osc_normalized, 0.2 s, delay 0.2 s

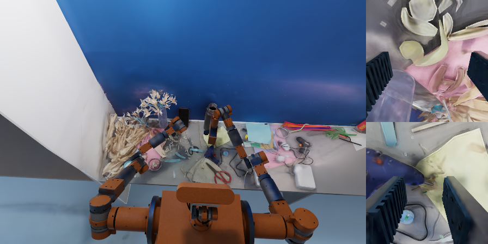R 549 -103 101, 0 0 -100, 99 -12 0, 31. L 613 204 45, 21 27 -94, -83 55 -3, 69. Camera -91 47 1273, 55 3 -84, 5 -100 -1

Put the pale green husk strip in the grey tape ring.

[0.000, 0.000, 0.000, 0.000, 0.000, 0.000, 0.32, 0.015, 0.001, -0.001, 0.000, 0.000, 0.000, -0.57]
